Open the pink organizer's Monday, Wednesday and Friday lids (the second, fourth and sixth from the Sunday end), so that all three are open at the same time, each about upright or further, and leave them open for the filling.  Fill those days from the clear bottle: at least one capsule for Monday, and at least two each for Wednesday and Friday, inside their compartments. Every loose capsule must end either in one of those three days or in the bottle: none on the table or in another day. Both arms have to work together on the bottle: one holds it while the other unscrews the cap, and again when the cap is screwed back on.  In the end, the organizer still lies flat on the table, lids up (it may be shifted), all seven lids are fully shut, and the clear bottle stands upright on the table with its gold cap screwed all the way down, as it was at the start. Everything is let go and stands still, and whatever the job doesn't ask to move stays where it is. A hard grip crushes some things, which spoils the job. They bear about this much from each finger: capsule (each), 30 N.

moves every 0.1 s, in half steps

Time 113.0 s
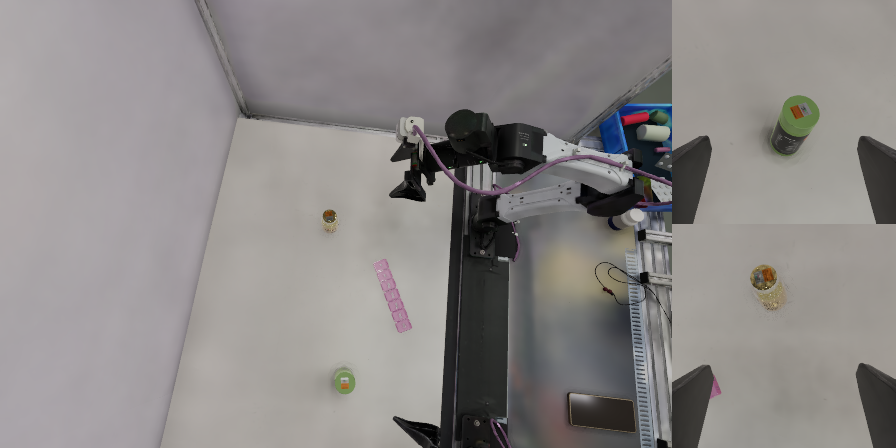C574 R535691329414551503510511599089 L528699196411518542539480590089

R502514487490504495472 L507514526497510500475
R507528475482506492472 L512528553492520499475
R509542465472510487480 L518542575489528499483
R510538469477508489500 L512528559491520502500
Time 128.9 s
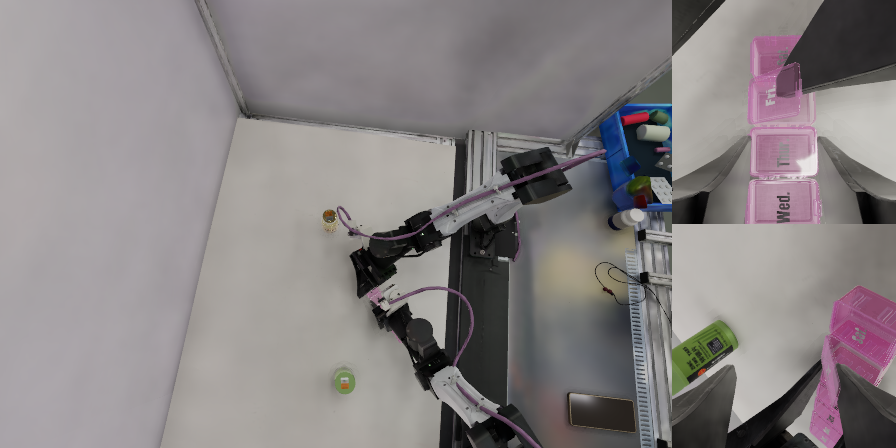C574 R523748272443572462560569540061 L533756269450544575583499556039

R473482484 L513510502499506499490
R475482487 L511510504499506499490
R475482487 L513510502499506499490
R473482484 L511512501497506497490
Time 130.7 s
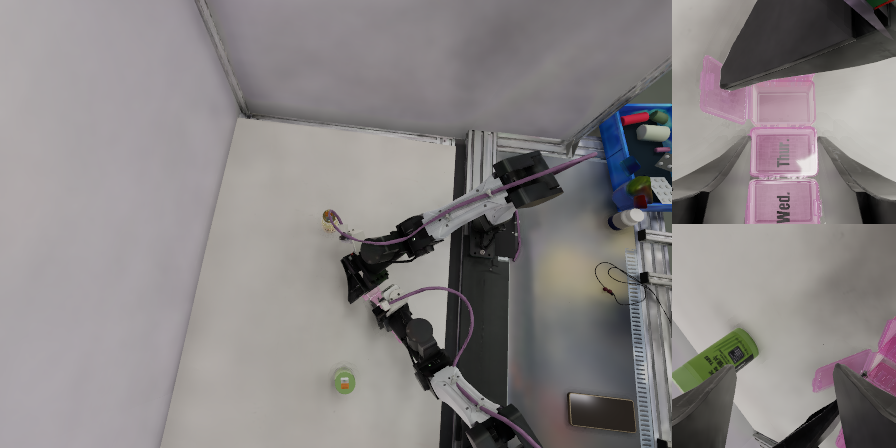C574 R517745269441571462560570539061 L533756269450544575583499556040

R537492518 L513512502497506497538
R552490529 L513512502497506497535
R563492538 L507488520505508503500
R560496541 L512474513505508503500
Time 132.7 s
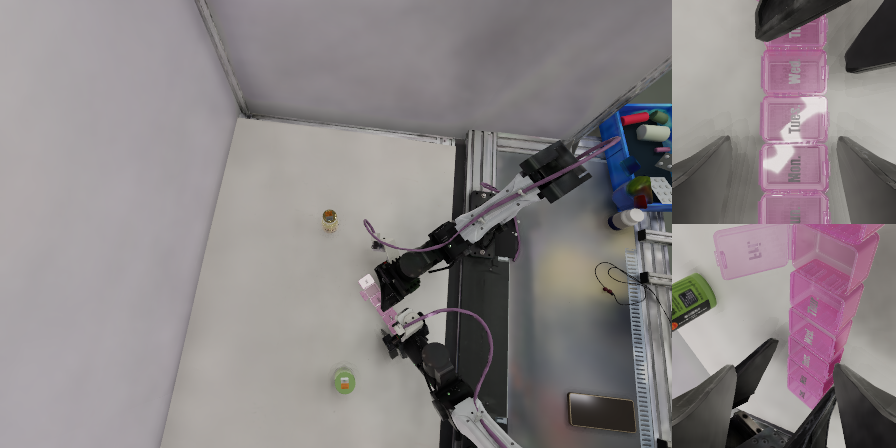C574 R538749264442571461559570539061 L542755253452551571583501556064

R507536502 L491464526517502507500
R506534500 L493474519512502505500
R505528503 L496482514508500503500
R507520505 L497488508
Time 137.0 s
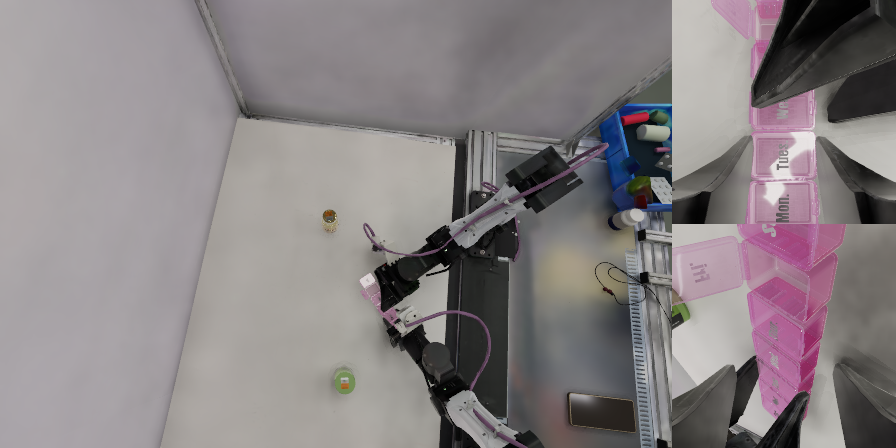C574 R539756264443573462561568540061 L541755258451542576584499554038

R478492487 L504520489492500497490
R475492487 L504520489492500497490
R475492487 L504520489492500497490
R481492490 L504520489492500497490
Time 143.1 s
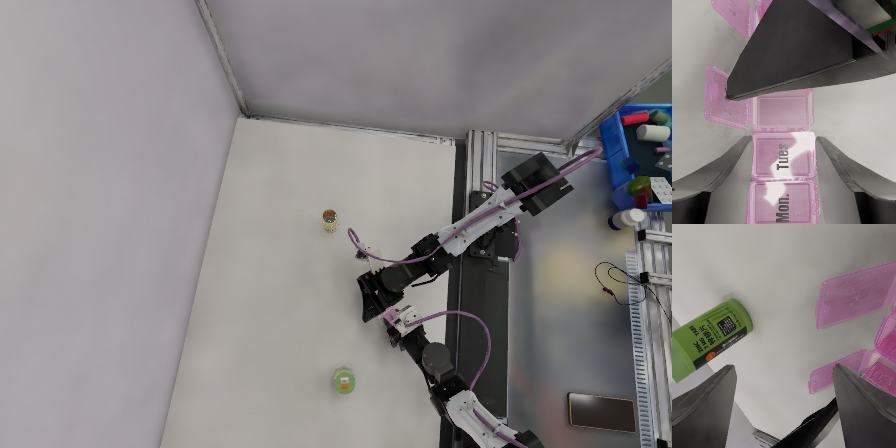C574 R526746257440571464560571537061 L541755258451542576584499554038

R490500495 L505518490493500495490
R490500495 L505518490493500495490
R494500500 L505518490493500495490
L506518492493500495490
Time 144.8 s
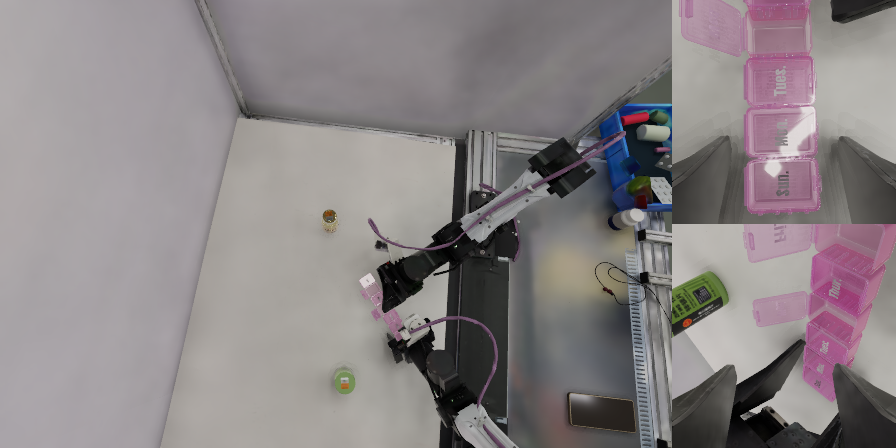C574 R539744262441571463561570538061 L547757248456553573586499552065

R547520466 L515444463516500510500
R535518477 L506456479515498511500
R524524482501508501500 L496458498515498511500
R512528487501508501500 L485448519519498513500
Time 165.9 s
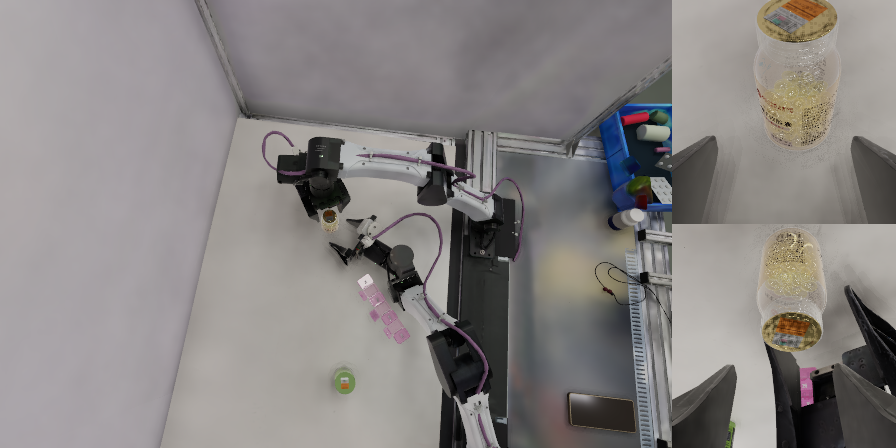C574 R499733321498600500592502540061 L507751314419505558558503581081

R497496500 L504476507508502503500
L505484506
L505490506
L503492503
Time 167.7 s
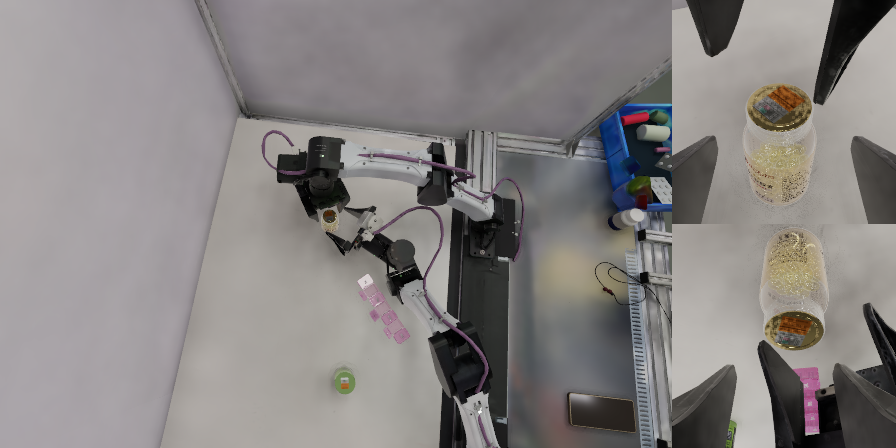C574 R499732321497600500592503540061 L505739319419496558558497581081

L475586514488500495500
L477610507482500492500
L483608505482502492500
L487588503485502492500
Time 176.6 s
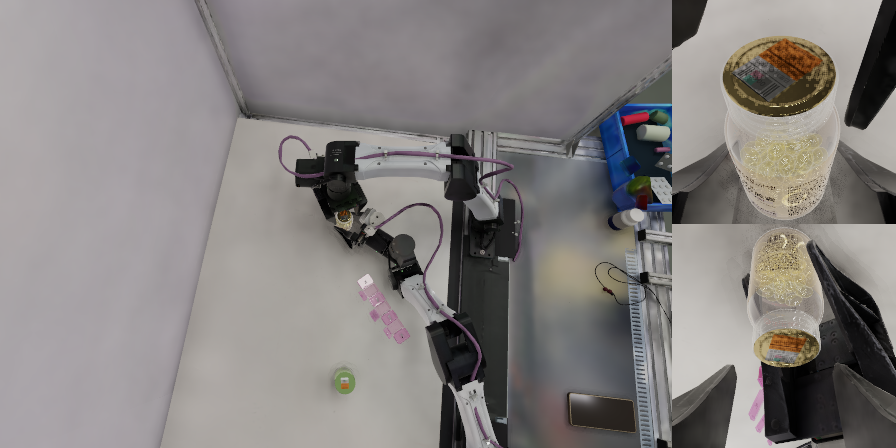C574 R511736320502600500592499540061 L509752323419502558558500581051

R497516500
R496514501
R499516501
R499516501
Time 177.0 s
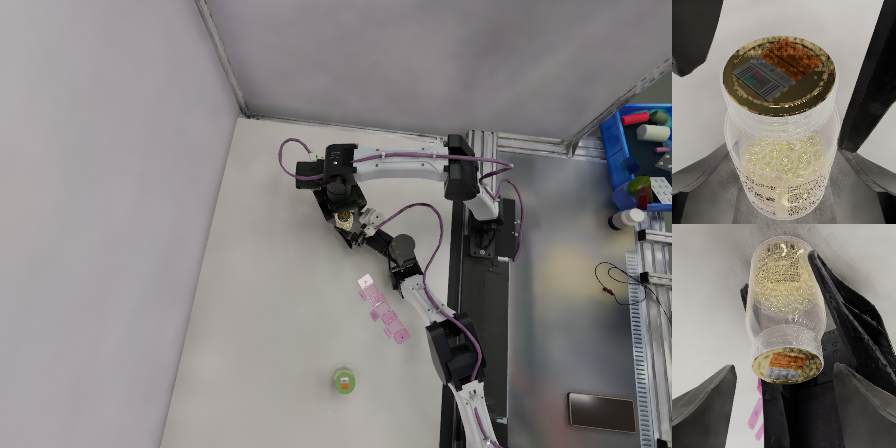C574 R511739320502600500592498540061 L509752323419502558558500581051

R499512501
R497506503
hold
R499496501
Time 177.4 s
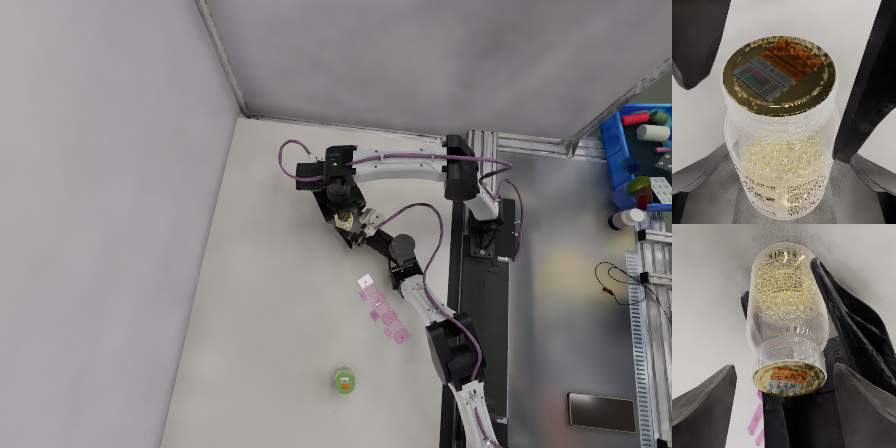C574 R510740320501600500591499540061 L509752323419502558558500581051

hold
R501496501
R501496501
R501496501
R500494500
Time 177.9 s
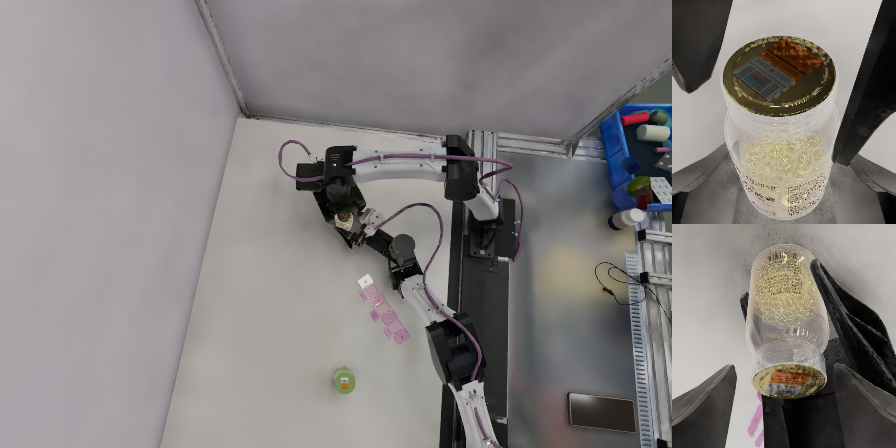C574 R510741320502600500592499540061 L509752323419502558558500581051

R499494501
R499494501
R499494501
R499494501
R499494501
R500494500
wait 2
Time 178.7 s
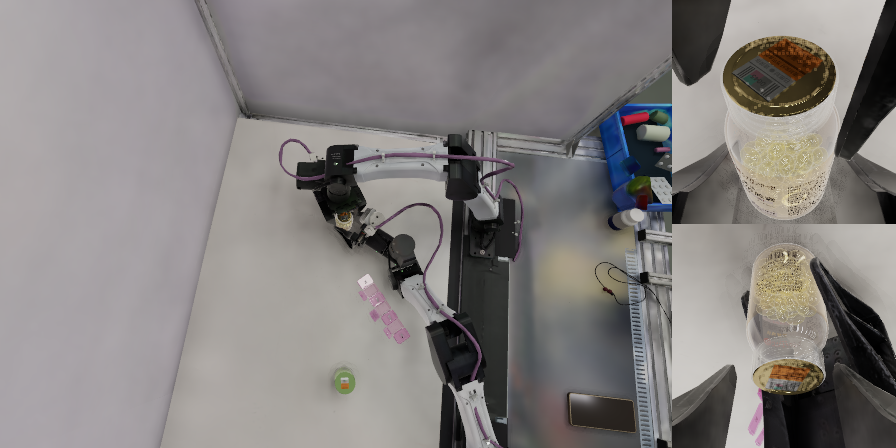C574 R510740320501600500592499540061 L509752323419502558558500581051

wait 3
R499500501
R500498503
hold
hold
R499498501499500499460
R499498501499500499460
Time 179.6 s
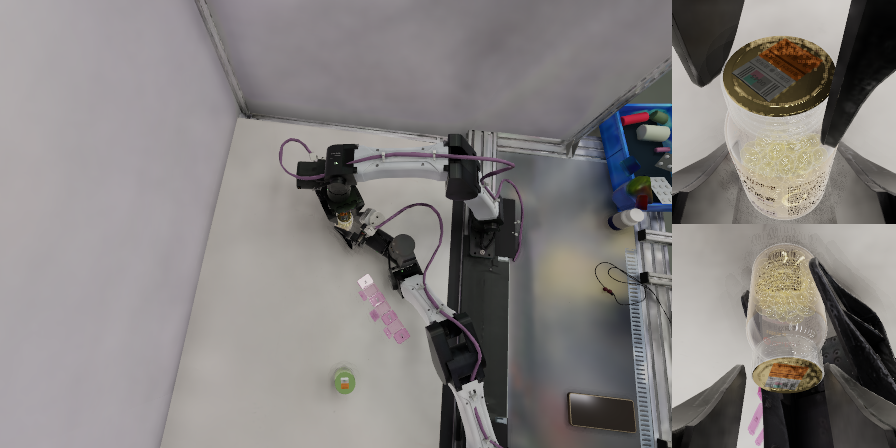C574 R510740321501600500592499540044 L509753323419502558558500581051

R499498501499500499460
R497500500499502499463
R497500500499502499463
R497504500499502499463
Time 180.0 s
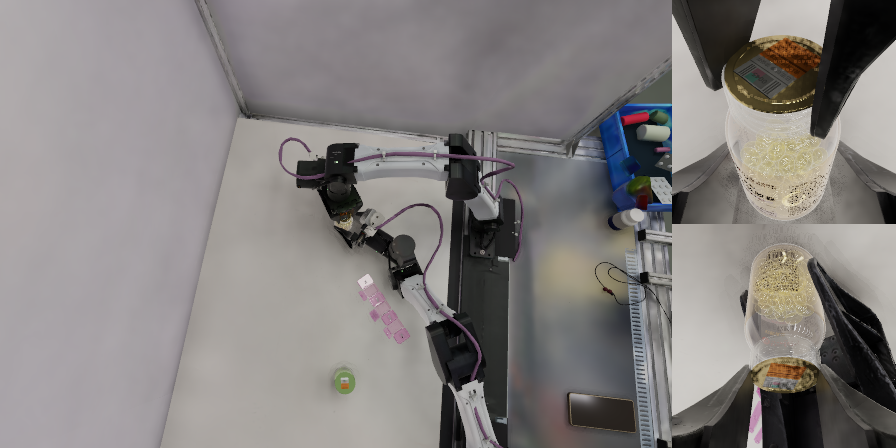C574 R510739321501600500591500541039 L508752323419500558558499581051

R499504499 L499506499
R499506499 L499508499
R499508499 L499508499
R499506499 L501508499
R499506499499476499490 L501508499
R499506499499452499490 L501508499
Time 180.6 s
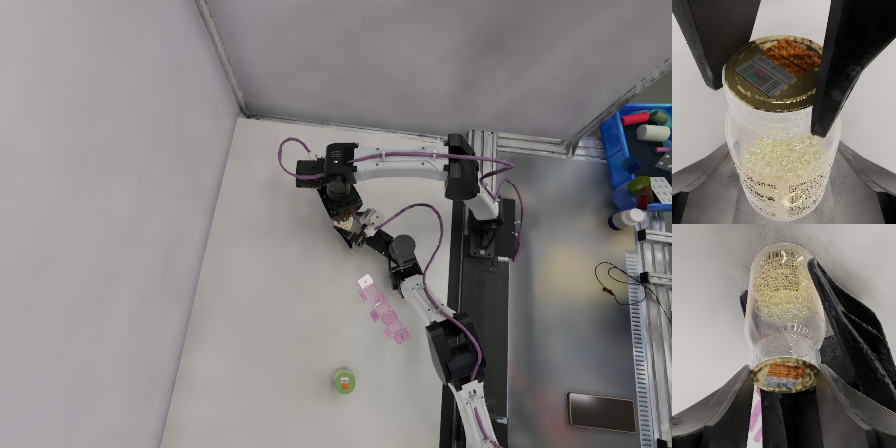C574 R510739321501600499590499543039 L508752323419501558558499581051

R499506499499410501490 L499506499
R500504500499378501490 L500506500
R500502500500352503490
R500500503501340504490
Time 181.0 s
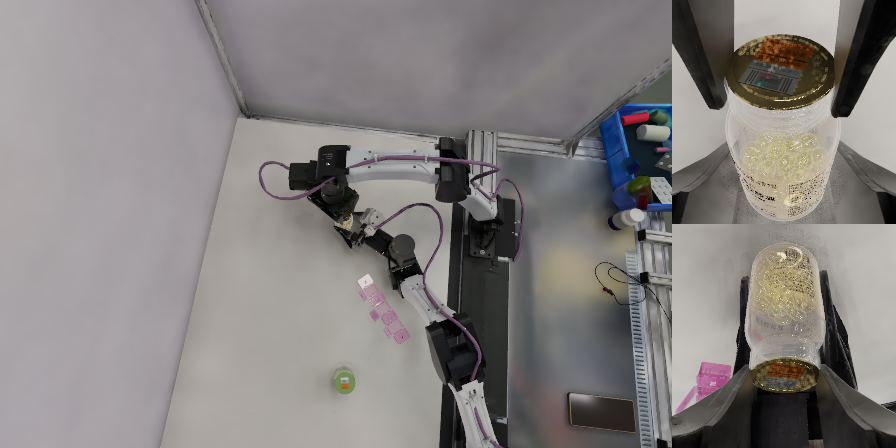C574 R510739321502600497559501581039 L508752323419501559559500581051

R501500501502340506490
R500500503502344506490
R500500503503376503490
R500498503504406502490
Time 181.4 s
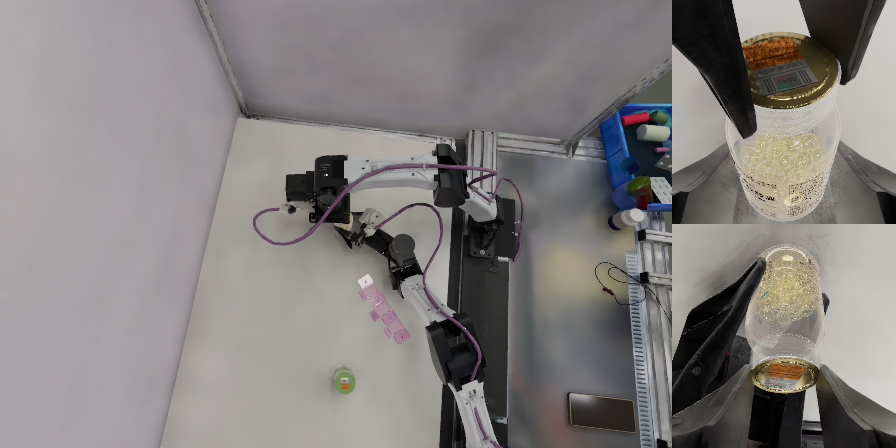C574 R511739321501600498498502600039 L509753323419502559559501581051

R500498503503440500490
R500498503503464500490 L500496500
R500492503503478500490 L500490500
R500488500506486500490 L497492500
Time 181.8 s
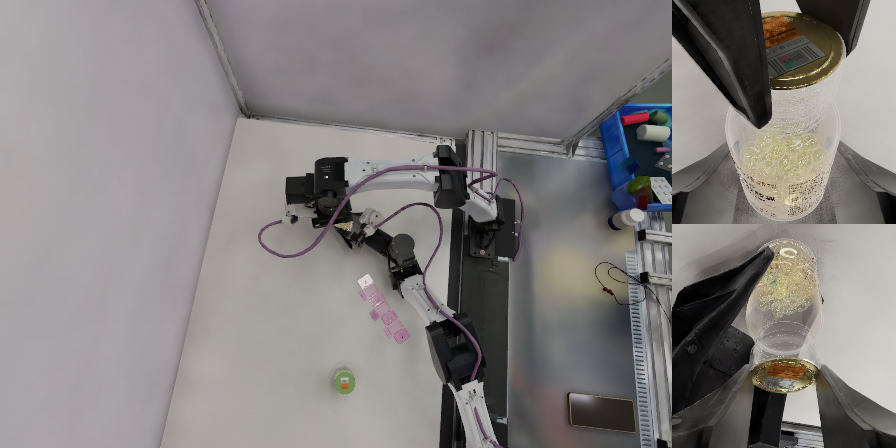C574 R511738321501600497481503598039 L509754323419503559559501581051

R500474500506488500490 L497492500
R501464499504492499490 L499492499
R504474499503492497490 L501492501
R511492498503494495490 L500492500
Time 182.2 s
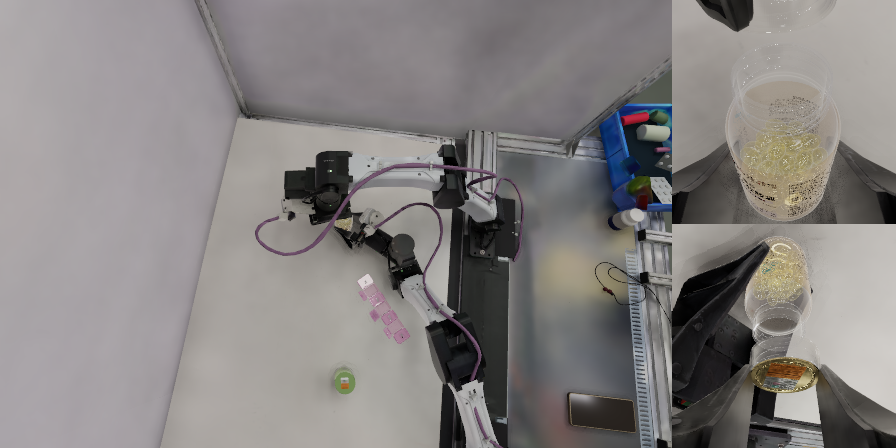C574 R509732321497600498480501598039 L509754323419503559559501581051

R516512497504494489490 L500492500
R513514497502494490490 L499492499
R510514496503494492490 L500494500
R506514498503494495490 L500496500
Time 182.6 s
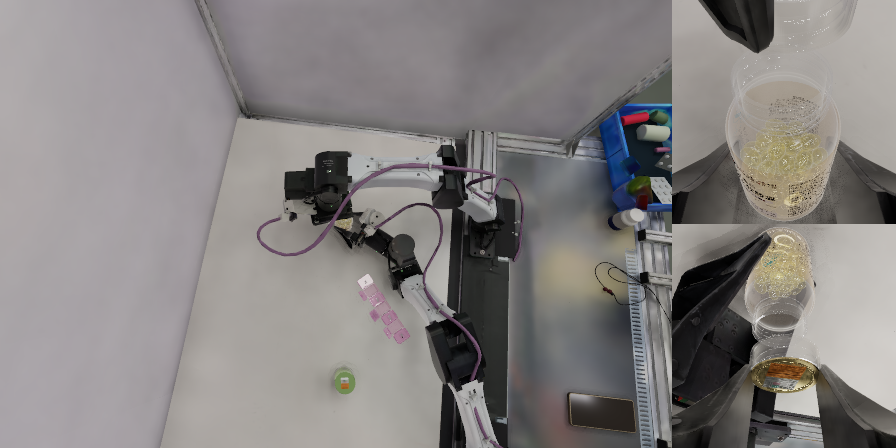C574 R510732322500600499479501598039 L509753323419502559559501581051

R503510497503496497490
R504508496
R503508495
R503508495
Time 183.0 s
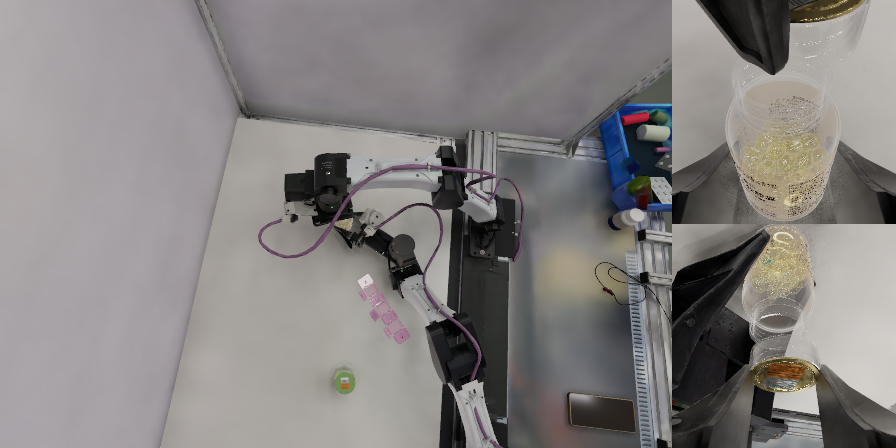C574 R511733322502600500478501598039 L508753323419502558558500581051

R499502496
hold
R496498501
R496498501
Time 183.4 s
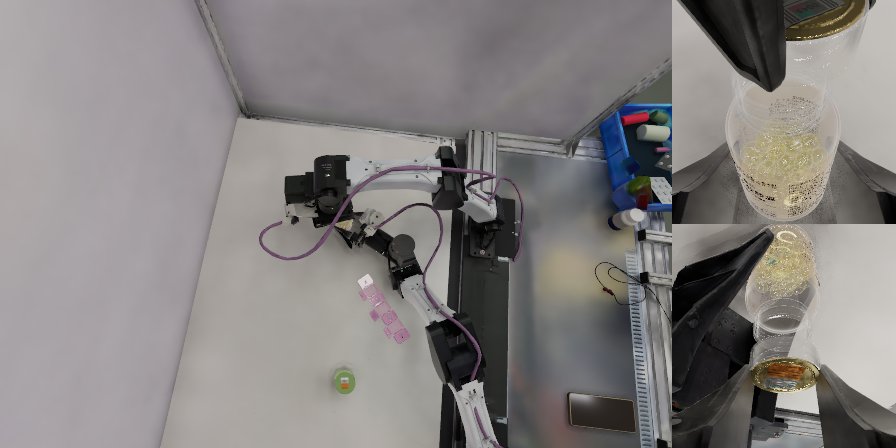C574 R511733321502600500477501597039 L508753323419502558558500581051

hold
hold
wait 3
R487486512500500506490 L501492499
R472476522501500513490 L503484497
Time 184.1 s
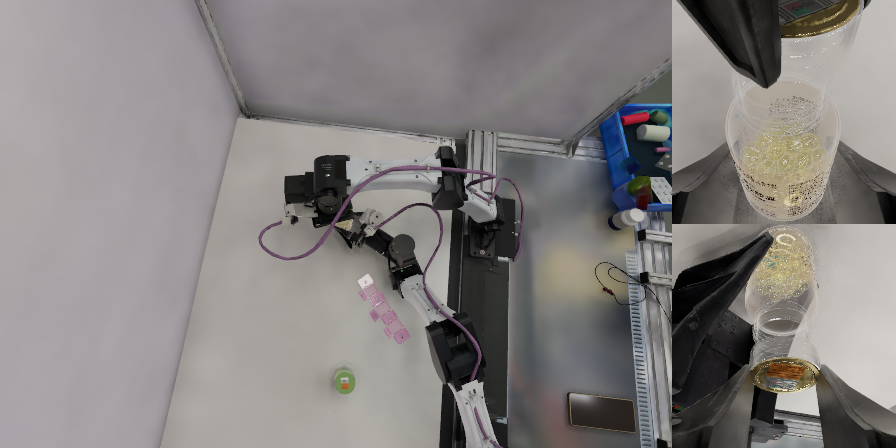C574 R510733321501600500477500597039 L508753323419502558558500581051

R456464531502500520490 L519476486
R450462537501500523490 L534468475
R467478532502500514490 L552452459500498494490
R486494523 L569442455499496490490
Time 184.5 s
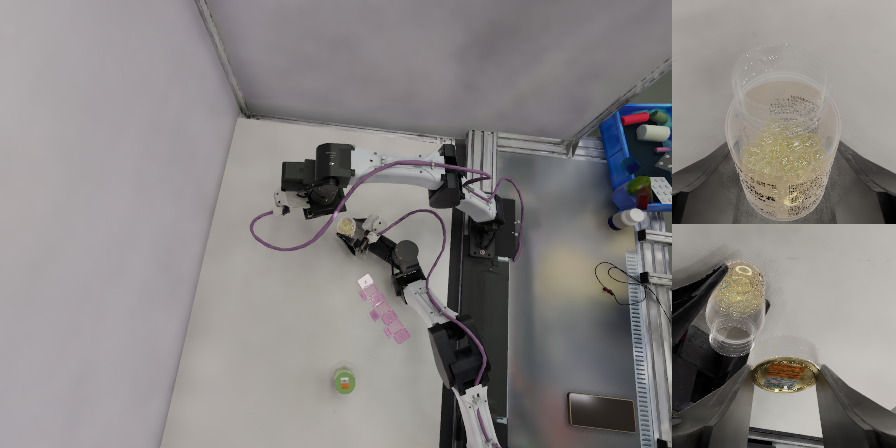C574 R504727325489599500477497597039 L512754317418504557557501582051

R498504513 L578436458501496489490
R505512485488496505490 L572432463504492478490
R509520462476492516490 L559430464508488466490
R517518450472490520490 L549434459508482455490
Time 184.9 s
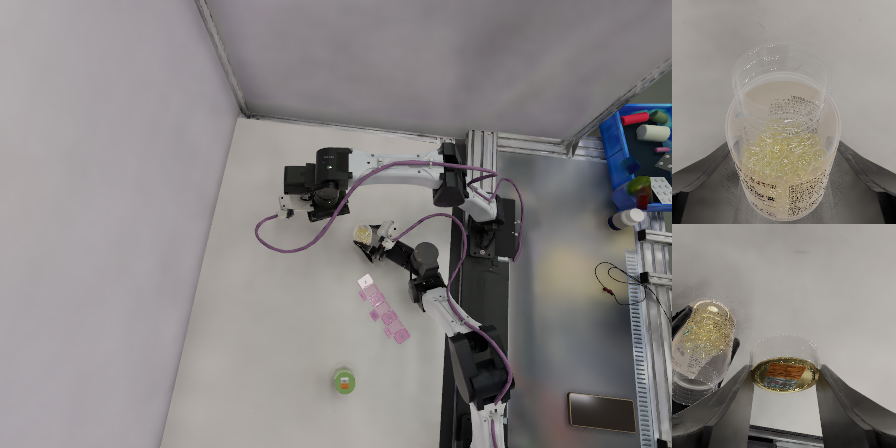C574 R508734323495600497476502597039 L522749311418514555555496583051

R503486446471492534490 L544444453507480451490
R483464448473494545490 L547460448502480448490
R484468445475494541490 L554480444498480446490
R495480440475492535490 L558492438494480444490
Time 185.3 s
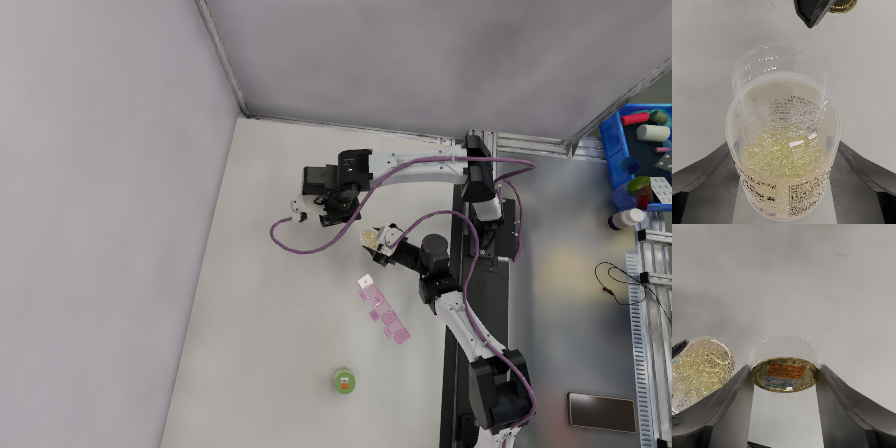C574 R512734318483598487473508596039 L527743306418531549544480587051

R503486436477492531490 L558492436492480443490
R512490436478494530490 L558484436495480443490
R512482436478496530490 L559470440501482443490
R511478434480498531490 L560462439503482444490
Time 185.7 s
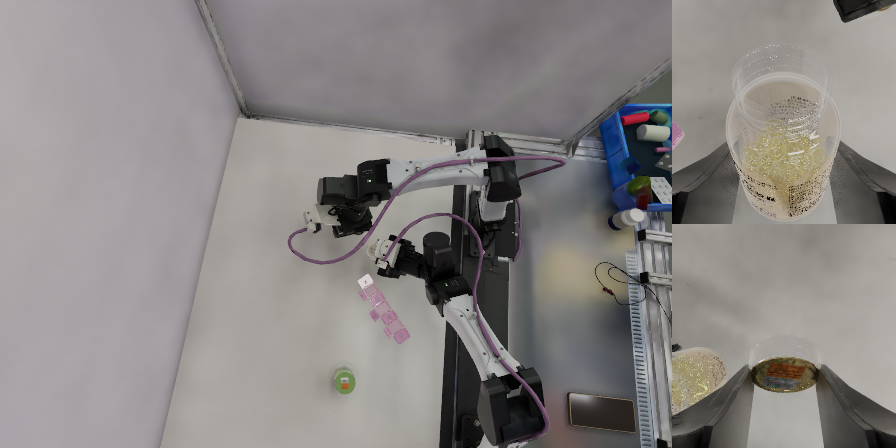C574 R518737311477595480468513594039 L534745297425553539529474592051

R510476435478498530490 L561464436503482444490
R514480437480498529490 L559468431503480444490
R517482437480500526490 L556474427501480443490
R518484439480500526490 L557480423501480443490
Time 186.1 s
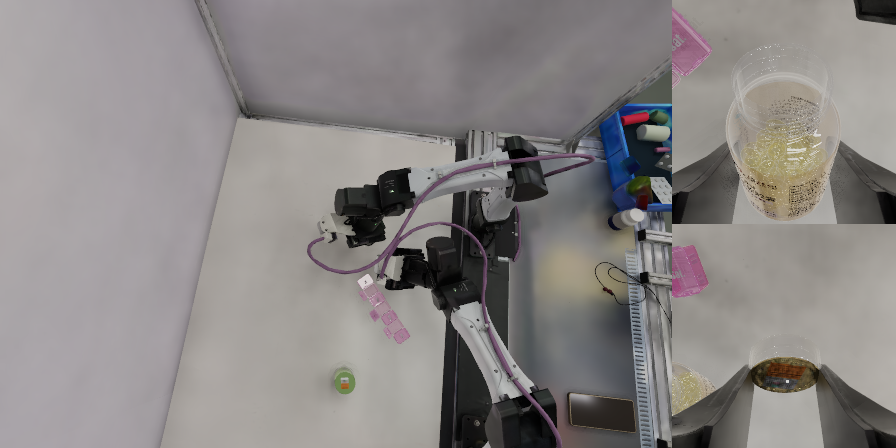C574 R524738303471592474466515593039 L543744289437570534514467593051

R517482437480500526490 L552482417499480442490
R518482439480500526490 L550488408499480442490
R518482439480500526490 L553498400497480442490
R518482439480500523490 L558508393495480440490
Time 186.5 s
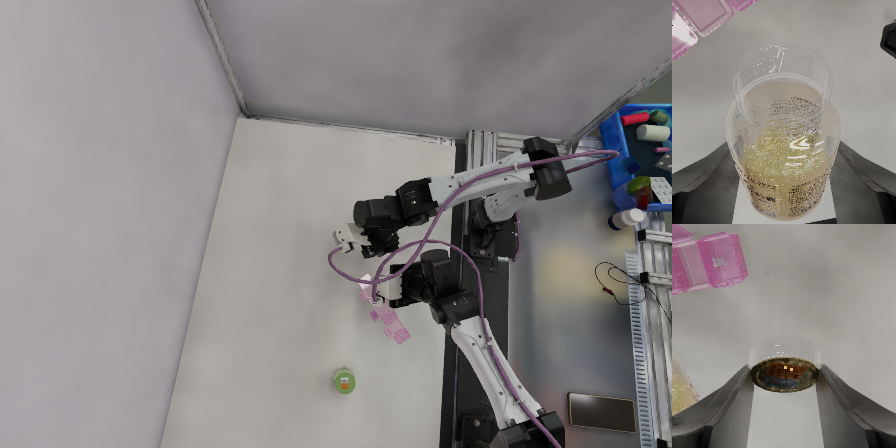C574 R531739296465589470463517591039 L548743280453583531496463593051

R518484439480500523490 L562512398495482440490
R518484439480500523490 L563510399495482440490
R521486439480500523490 L563508402495482440490
R521484439480502523490 L563504405495482440490
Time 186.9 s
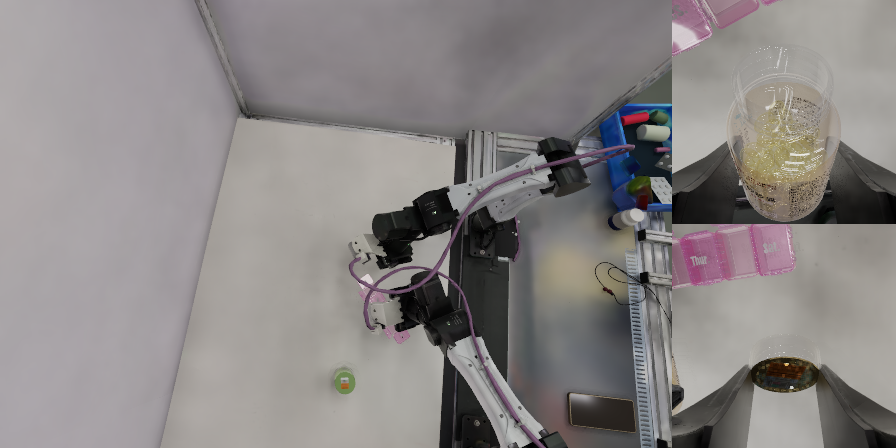C574 R538741288461585464460519590039 L554747267473593527478467592051

R515482444482502522490 L562504407497484442490
R503480458485504519490 L553500427497488454490
R500482460485506519490 L543494449496494469490
R501484465486506518490 L533488471497498481490
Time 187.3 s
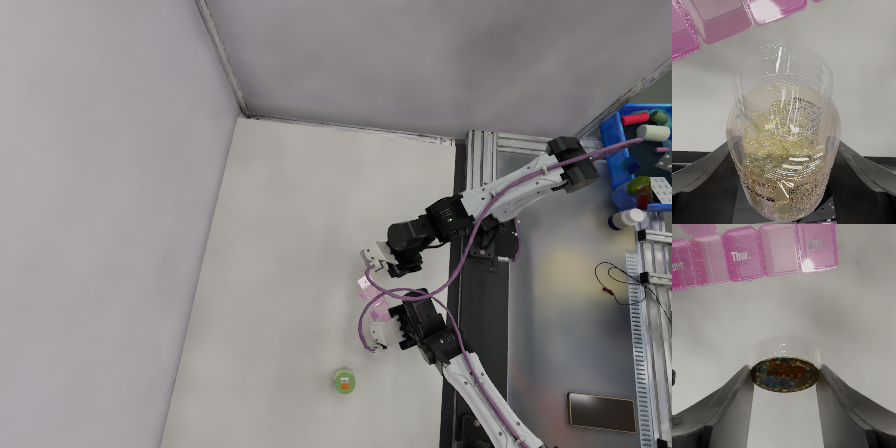C574 R543741283457581460458521588039 L558748259488596526467472590051

R507486462486504518490 L525486477497500487490
R498482470488504516490 L521488476495500488490
R492480473489504515490 L519488476495500491490
R490480477489504515490 L519488476495500491490
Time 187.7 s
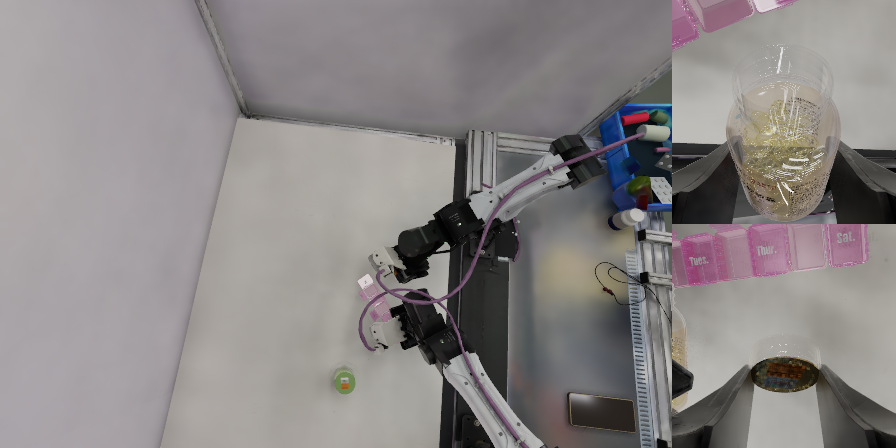C574 R546741279454578458457522588039 L560748259490596526467472590051

R494484476491504514490 L514490477496498493490
R497484476489502512490 L511494479495498494490
R497482476489502512490 L508502485495498497490
R494482476489504512490 L503506492
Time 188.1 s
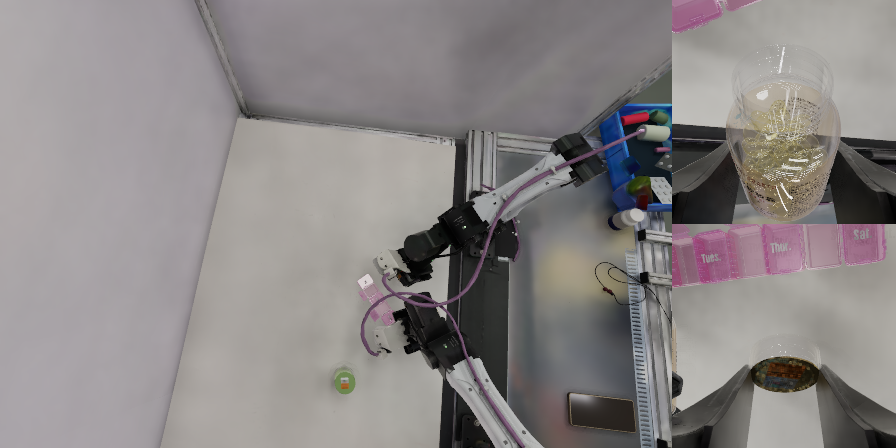C574 R548742277453577457456522587039 L561746257492597525465474590051

R494482478489504512490 L500506497
R490480482489504512490 L500506500
R485480486491504511490 L499504501
R484480488492502509490 L499504501
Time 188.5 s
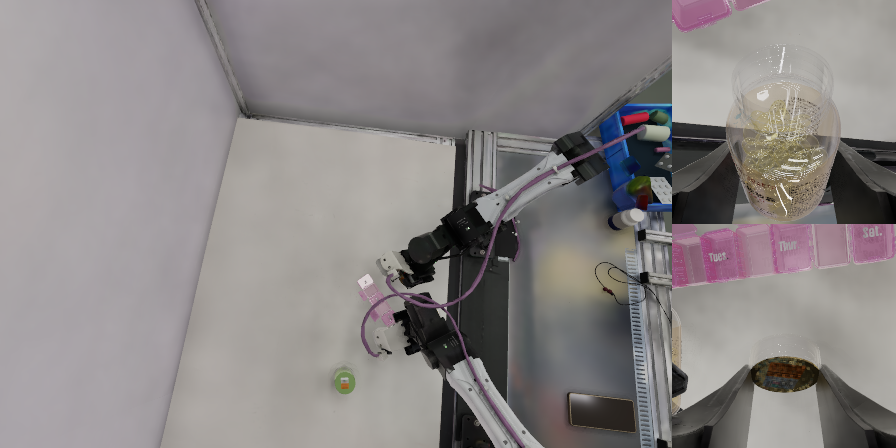C574 R549742276452576457457522587039 L562746256493597524465475590051

R484480488492502509490 L497502503
R484482488492502509490 L498502504
R487482488494502508490 L498502504
R491486492494502505490 L500502503
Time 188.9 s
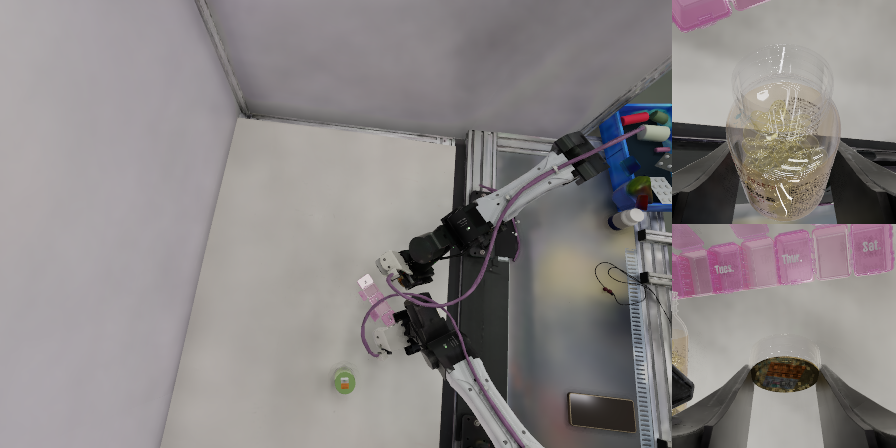C574 R547741275449574455457523587039 L562746256493597524465475590051

R496492496
R496496498
R500498500
hold
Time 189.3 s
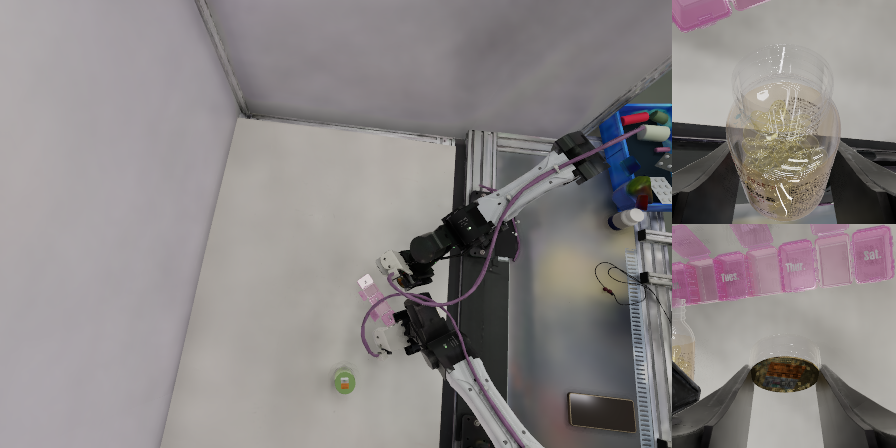C574 R546740275448572454457524587039 L562746256493597524465475590051

hold
hold
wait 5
L497502500505500488490
L494502500509498476490
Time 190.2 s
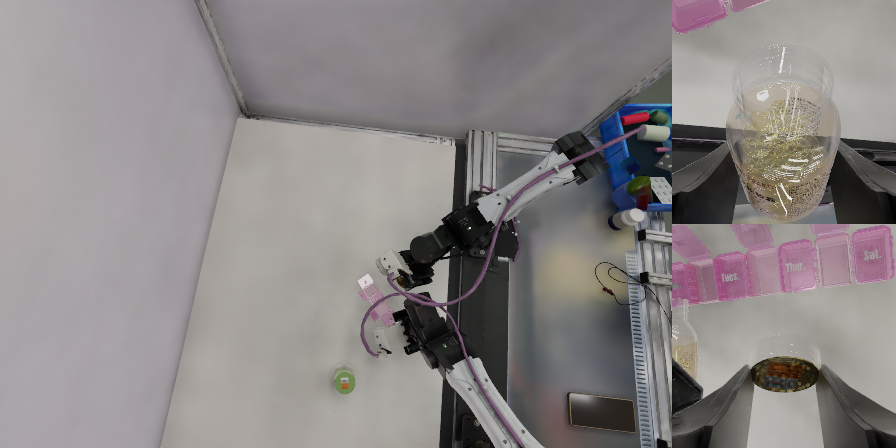C574 R547740275448572454457524587039 L561746257494597525464474590051

L492502499513498467490
L493500498515498463490
L500498500518502460490
L505494503520504459490
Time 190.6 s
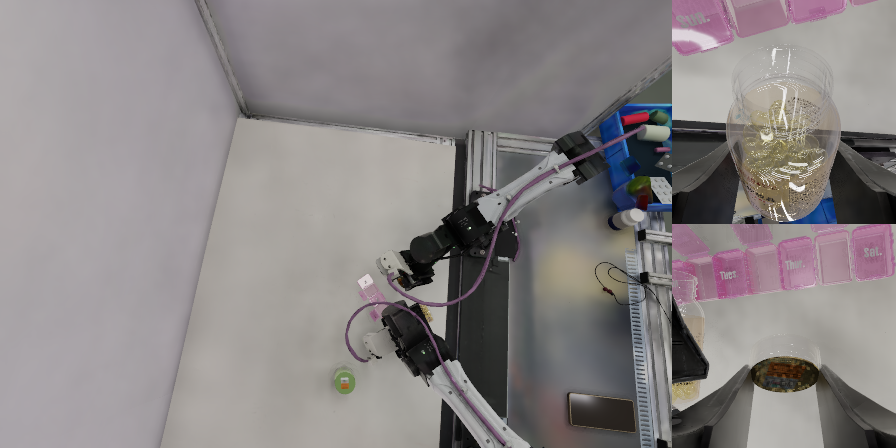C574 R547740275448573455457524587039 L558747256508595530455476586051

L511492504516506470490
L512490505511506479490
L515488505509506489490
L512488505507506493490
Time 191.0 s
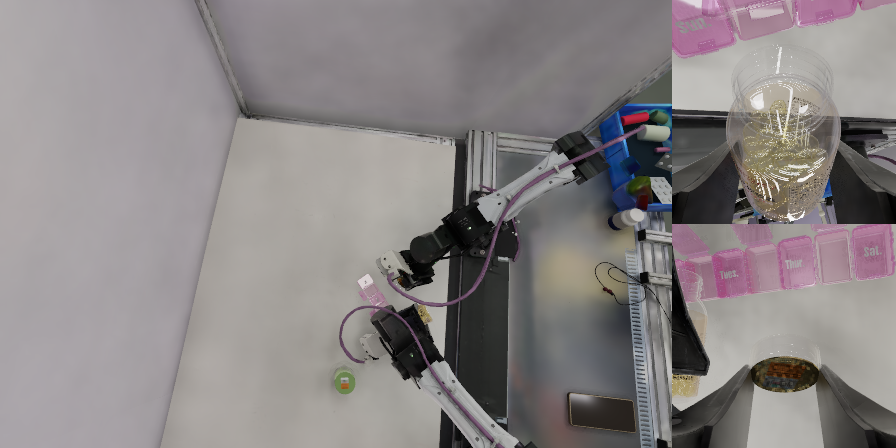C574 R547740275448573455457524587039 L558747256517593534453477585051

L511490504506506495490
L510492502504506496490
L507492502504504496490
L506494500
